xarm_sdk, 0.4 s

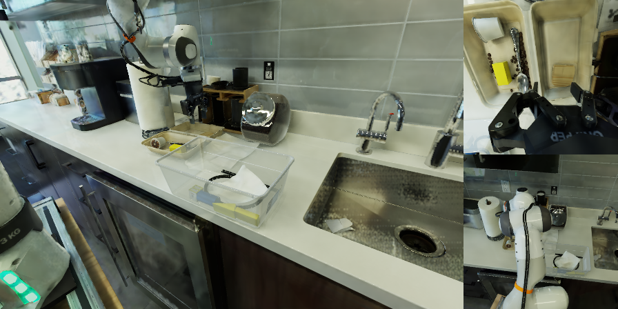R 629 307 99, 1 0 -100, 99 14 1, 68. Camera 90 -444 407, 61 64 -47, 70 -71 -6
arm.set_servo_cartesian([629.0, 307.2, 98.6, 179.3, 0.3, 97.8])
arm.set_gripper_position(655)

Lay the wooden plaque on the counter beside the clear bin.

arm.set_servo_cartesian([654.7, 309.2, 97.8, 180.2, 0.1, 96.0])
arm.set_gripper_position(759)
